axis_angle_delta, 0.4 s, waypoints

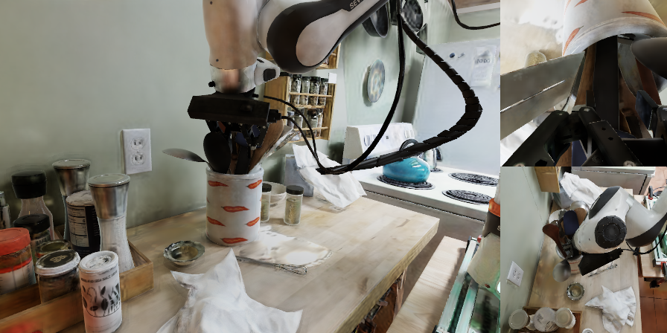R 503 278 220, 29 -40 -87, 86 51 4, 46. Camera 47 725 338, 67 -71 -23, -72 -69 5

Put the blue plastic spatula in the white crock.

position: -2.2 2.4 7.1; rotation: -0.95 0.05 -0.30 0.8; gripper: 4.7
